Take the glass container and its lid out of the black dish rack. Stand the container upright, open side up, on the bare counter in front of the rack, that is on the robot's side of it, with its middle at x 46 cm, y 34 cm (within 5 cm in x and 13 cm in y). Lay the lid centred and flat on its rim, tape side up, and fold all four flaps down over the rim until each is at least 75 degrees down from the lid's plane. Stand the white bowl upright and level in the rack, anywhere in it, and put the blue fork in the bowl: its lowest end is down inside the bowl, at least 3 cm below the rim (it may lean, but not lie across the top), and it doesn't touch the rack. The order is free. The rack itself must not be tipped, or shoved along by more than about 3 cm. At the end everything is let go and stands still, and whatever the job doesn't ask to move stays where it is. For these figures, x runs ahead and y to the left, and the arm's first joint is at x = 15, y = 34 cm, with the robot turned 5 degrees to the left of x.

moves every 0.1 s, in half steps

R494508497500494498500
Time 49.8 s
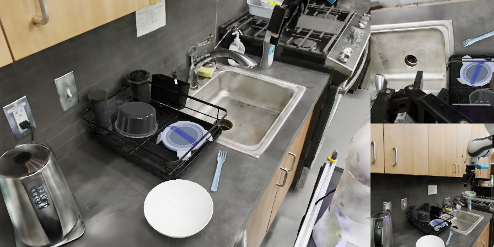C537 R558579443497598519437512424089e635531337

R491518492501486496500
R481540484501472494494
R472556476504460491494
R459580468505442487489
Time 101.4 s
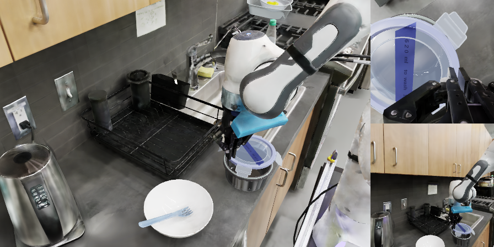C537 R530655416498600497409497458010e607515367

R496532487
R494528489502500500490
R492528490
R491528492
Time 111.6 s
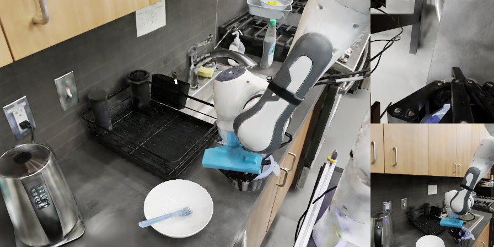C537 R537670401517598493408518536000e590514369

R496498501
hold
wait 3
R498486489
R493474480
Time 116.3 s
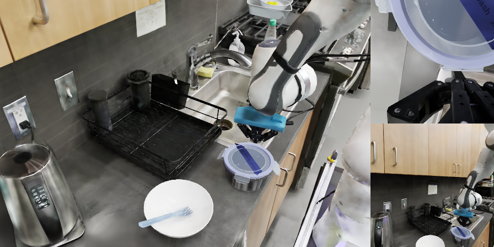C537 R553670444501600500407501536000e590515381

R491504482
R491502484
R494502489
R497500493
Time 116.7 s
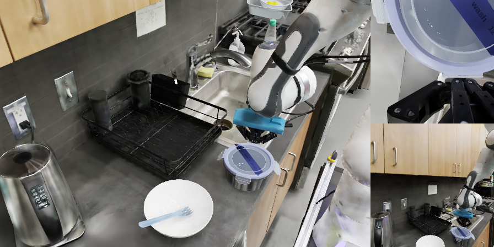C537 R552670442500600500407500537000e590515381

R499498496
hold
hold
hold
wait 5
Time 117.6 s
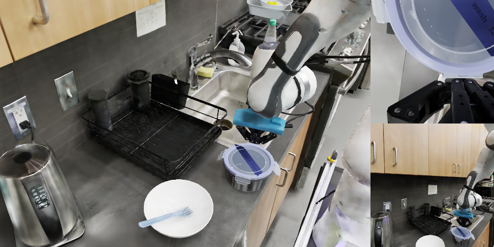C537 R552670441500600500407500536000e590515380

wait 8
R506486511
R510472522
R512438521500498500500
R516410521500494500500
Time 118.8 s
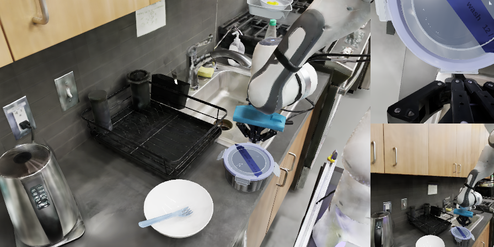C537 R552668442499600500407500537000e592515378

R521420508497478506500
R528440493496464509500
R534466480495454513500
R534486468493450515500
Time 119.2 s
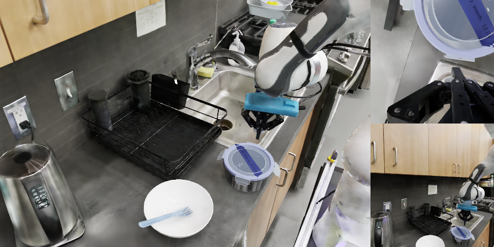C537 R554658441495600497402495520000e604515369

R528496460493448517500
R522498457492446519500
R520496459492446519500
R519494461492446521500
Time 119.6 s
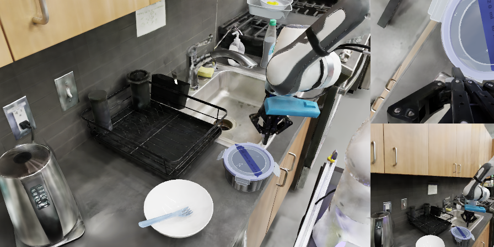C537 R558658434488599490401488493000e612516365

R519494463492448521500
R519494463492448521500
R519494465492448521500
R519494465492448521500
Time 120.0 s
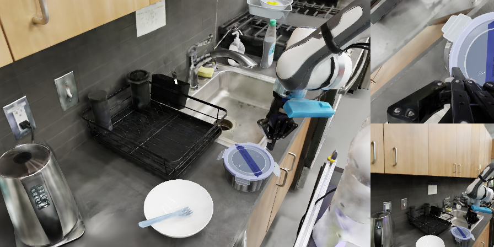C537 R560658428482597481408477468000e619518363

R520494467492448519500
R522494470494448519500
R526494472495448517500
R527496473495448517500
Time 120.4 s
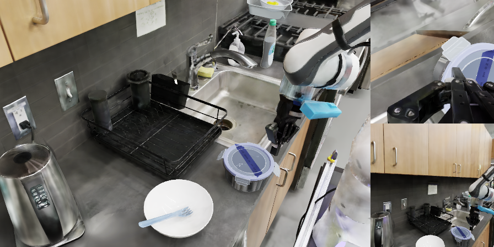C537 R562657421478593471423465446000e625520361

R531496475497448516500
R533498476497448516500
R535498478497448516500
R537498478497448516500
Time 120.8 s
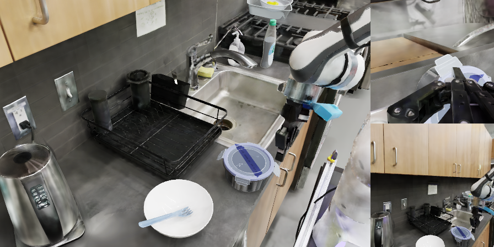C537 R564657414478590462444456429000e629522361

R536500482497448514500
R535502484497450514500
R526514501499464508500
R517528515502478502500
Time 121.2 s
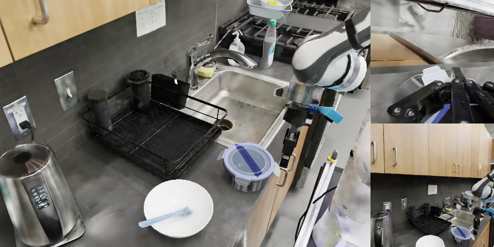C537 R565657408478586454466449421000e632523362

R518526526503488496500
R522524533503494493500
R526518537506498491500
R525516539506500491500e481492523
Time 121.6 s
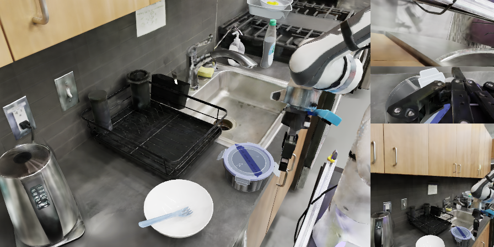C537 R565658407480585452470448420000e631522366

R521522541507502493500
R517530542507502493500
R516536535506502491500
R513538531504500491500
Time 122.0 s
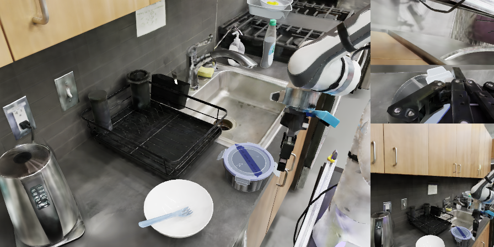C537 R564661409479586453470449419000e630522370

R511538528504500491500
R509534528503500493500
R511528528503502494500
R511526528503502494500
